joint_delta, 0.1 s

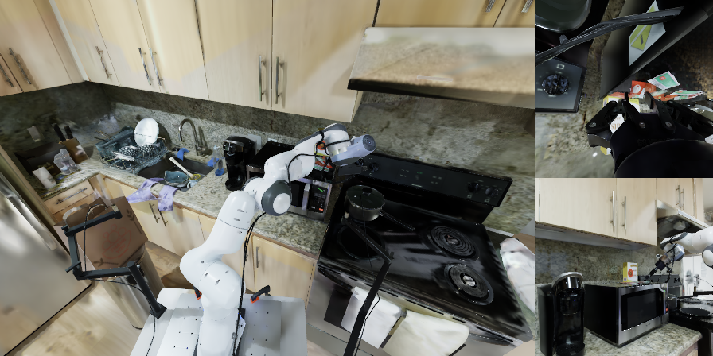R joints -31 40 -27 -58 65 106 -77, 677 -482 327, 70 23 -68, -28 96 4, 42. Camera -406 -220 956, 82 7 -57, 8 -100 0

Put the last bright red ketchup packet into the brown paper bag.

R488530509556505480503499
